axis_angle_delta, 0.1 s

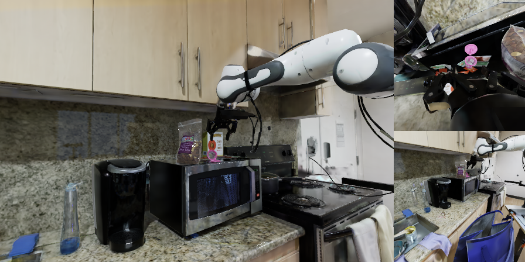R 660 -369 393, 33 -33 -88, 70 72 0, 77. Camera 290 522 395, 48 -87 4, -88 -48 -1

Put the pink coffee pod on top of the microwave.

done
